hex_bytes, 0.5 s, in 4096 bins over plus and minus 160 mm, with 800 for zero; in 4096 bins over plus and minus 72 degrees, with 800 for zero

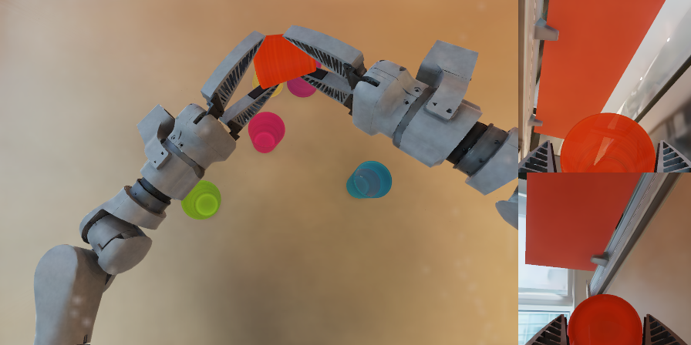R 73 365 265, -70 29 65, 31 95 -9, 63. L 22 382 257, 64 -14 75, -32 -94 9, 87. Camera 626, 4 97 23, 100 -4 0

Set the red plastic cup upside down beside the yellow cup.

84B80C8767FE7F27D885D7FC81F70280A7FA8162A8
